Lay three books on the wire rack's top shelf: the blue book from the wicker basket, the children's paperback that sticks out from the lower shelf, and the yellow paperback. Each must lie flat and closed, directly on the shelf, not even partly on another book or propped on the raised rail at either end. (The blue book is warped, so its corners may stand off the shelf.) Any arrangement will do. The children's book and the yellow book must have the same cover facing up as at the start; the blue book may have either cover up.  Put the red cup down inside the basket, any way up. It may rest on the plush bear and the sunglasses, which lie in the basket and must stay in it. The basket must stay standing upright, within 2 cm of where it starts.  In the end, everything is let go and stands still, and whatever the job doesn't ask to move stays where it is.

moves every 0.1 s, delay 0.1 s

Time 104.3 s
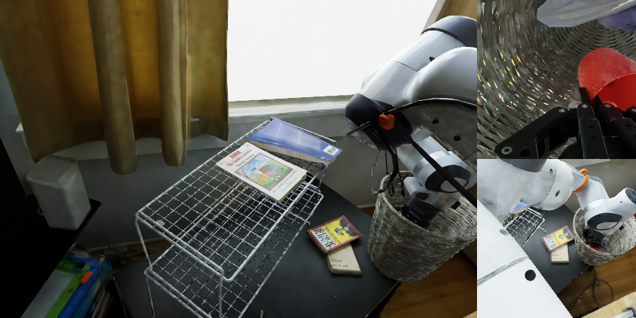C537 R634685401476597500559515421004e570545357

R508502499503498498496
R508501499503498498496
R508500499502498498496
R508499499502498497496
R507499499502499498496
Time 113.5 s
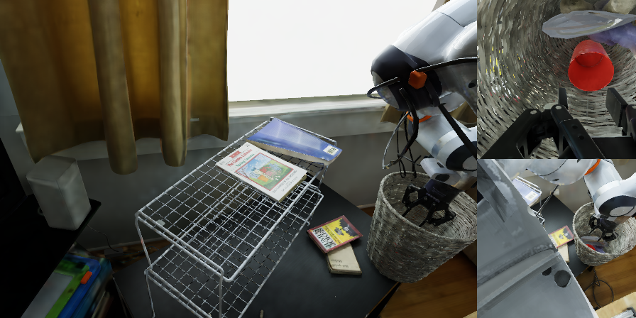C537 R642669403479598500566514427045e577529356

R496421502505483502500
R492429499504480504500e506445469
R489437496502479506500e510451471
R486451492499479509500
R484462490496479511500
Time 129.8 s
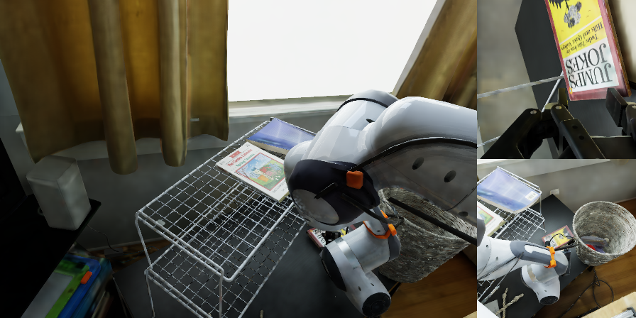C537 R586706412497549587499587451045e545564338

R492502490500507497500
R491501491500509497500
R491502492500509497500
R492502494500508497500
R494503496500507497500
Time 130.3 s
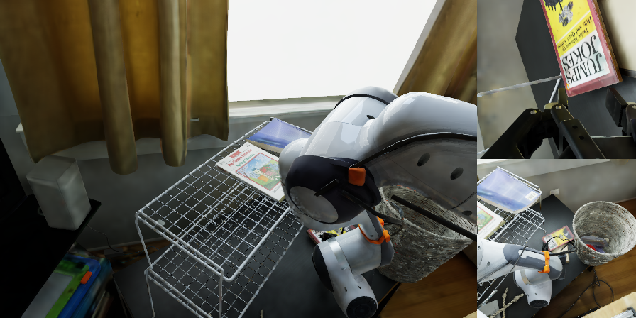C537 R584705409506549587494587451045e543562336

R497504498500505498500e508495510
R499505499499503498500e508498510
R501506500499502498500
R503505501499502497500
R502505501500502497500
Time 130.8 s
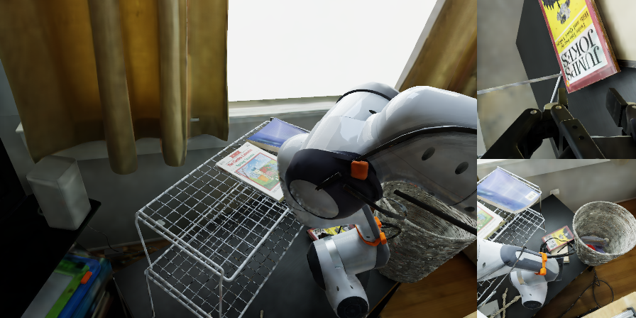C537 R582705408510549587492587452045e543560337

R501505501500502498500
R500504501
R500502501
hold
hold
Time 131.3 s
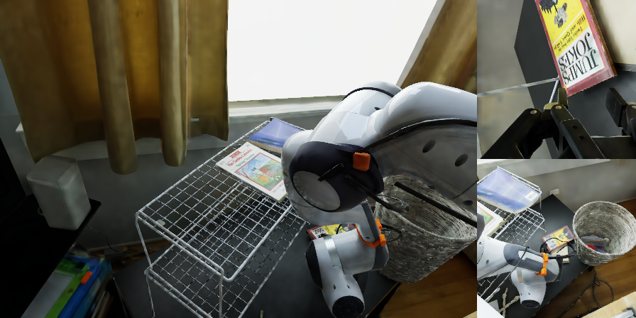C537 R583706408512549586492587451045e545560339

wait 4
R501499498500498500500
R503498496500497500500
R509497491500495500500
R514496488500492500500
R519497488501490500500
R523498489501489501500
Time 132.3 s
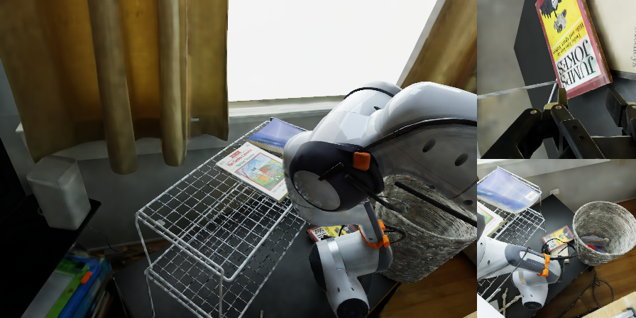C537 R585706406512549586495587451045e545560339

R526501494501490502500e502515500
R527504498500491503500e504518501
R524506502500492504500
R520507504499494504500
R513507505499495504500
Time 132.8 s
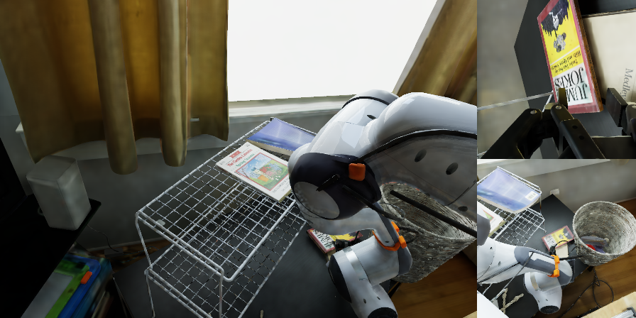C537 R595706404505549587501587451045e546564339

R507507506499496504500
R501506508500497504500
R498506509500497504500
R496506511500497504500
R496505512499498503500
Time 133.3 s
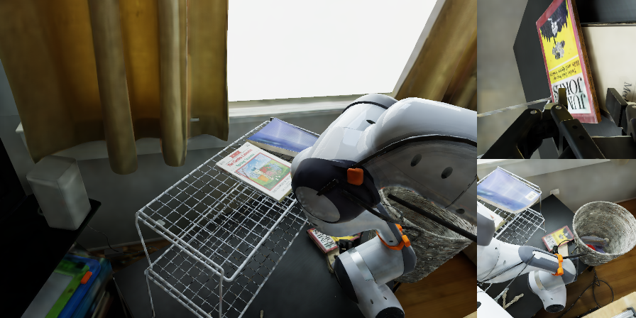C537 R597707405503548587501587451045e547566340

R496505513499498503500
R496505514499498503500
R495506514498498502500
R495506514498498502500
R493507513497498502500
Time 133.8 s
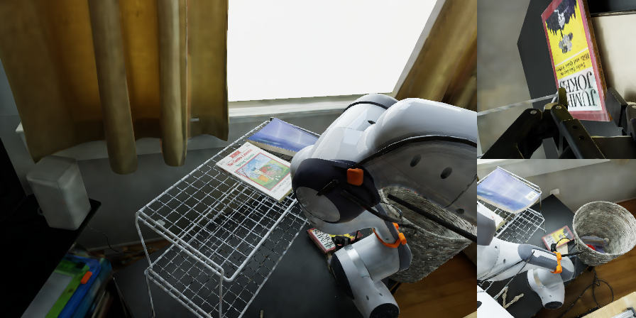C537 R594707409502547588500588453045e547566340

R492507513497499501500
R492507513497499501500
R493506513497499500500
R495505511497499500500
R498505509497499500500
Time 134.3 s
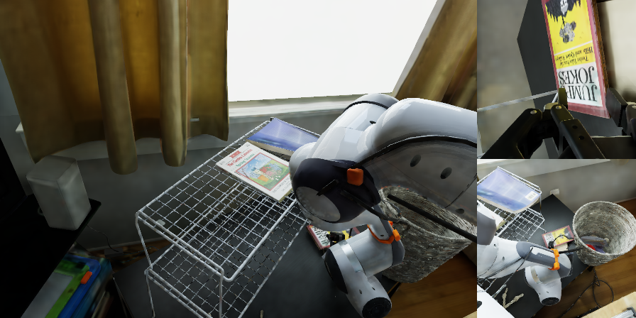C537 R590707413501547588499588453045e548566340

R500504505
R501503502
R500501498
R498499494
R493498491497501500500
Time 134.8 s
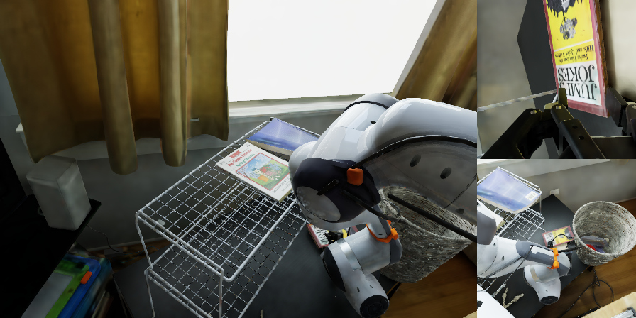C537 R590708413501547588499588453045e548566341

R489496488497503500500
R487495488498503500500
R488494489498504500500
R490494491498503499500
R492495492498503499500
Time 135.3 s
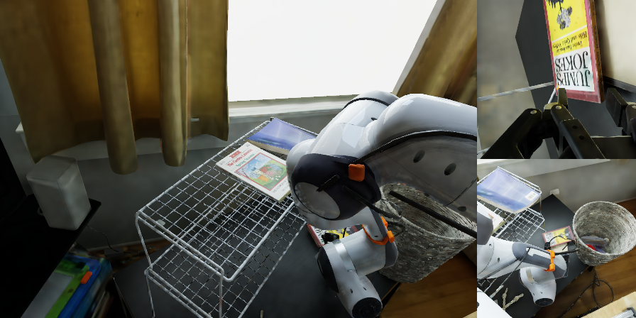C537 R586708411503548588497588453045e547565340

R492495493498503499500
R494495493498503499500
R495496494498503500500
R495496494498503500500
R497496495
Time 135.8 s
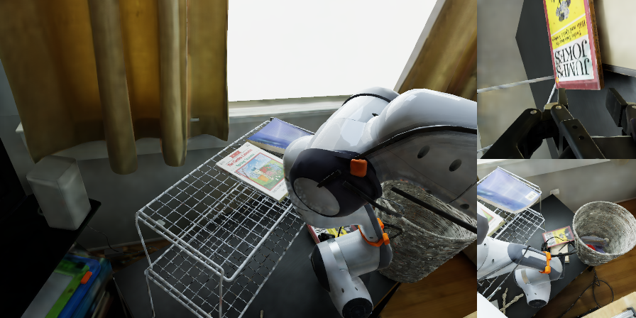C537 R583707410506548588496588452045e546563339

R498497495
R500497496
R501498496
R501498496
R501498496
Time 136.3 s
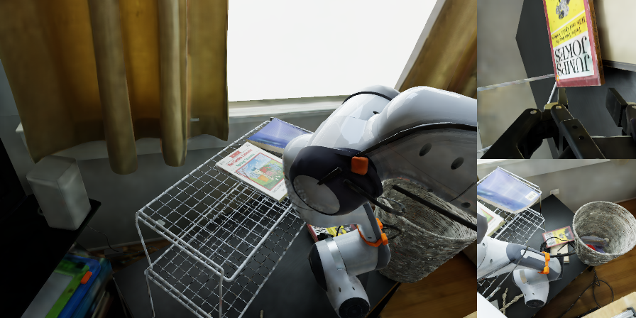C537 R582707410507548587495588452045e546562339

R501497496
R500497497
R500498499
hold
hold
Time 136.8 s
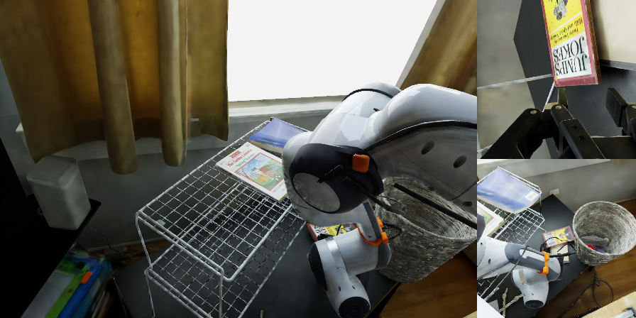C537 R582706409508549587495587451045e545561339

hold
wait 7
R501503502
R502505504500502500500
R504510507500503500500
R504515510500505500500
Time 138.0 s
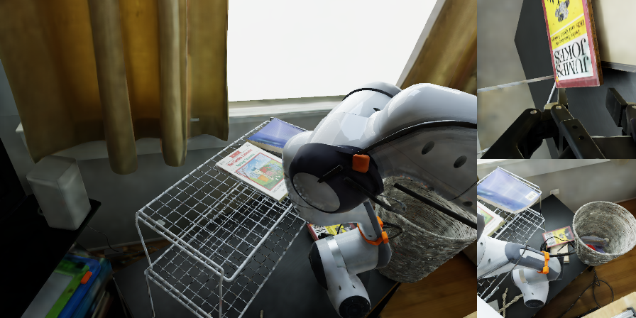C537 R583706409509549587495587451045e545561339

R504519512500504500500
R505523512
R505522512e518518516
R506520512e519515517
R505516513
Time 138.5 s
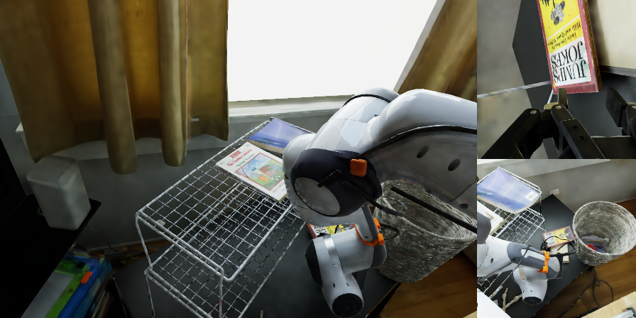C537 R583709412512549586494587451045e547563340

R503513514
R500511514
R499510514
R499510513
R500510512e518505515
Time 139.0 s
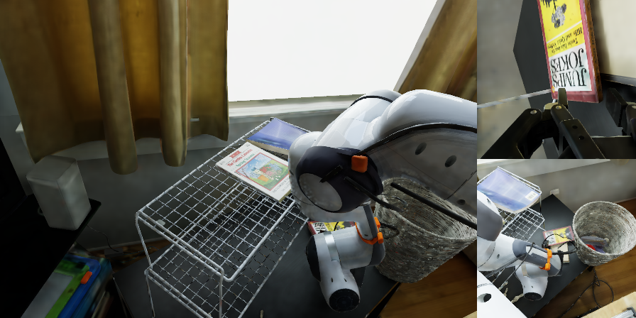C537 R585710416513549586493587452045e550565343

R501510509e518504515
R501510507
R500509504499499501495
R498508503500499501495
R496507502500498501485
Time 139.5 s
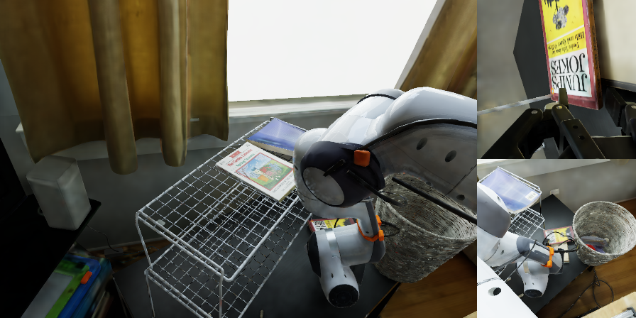C537 R586711418514549586493587452041e552565345

R496507502500498501489
R497505502500499501478e513500511
R499502503501499501486e512498510
R501498503501500501477
R501494501501500500485
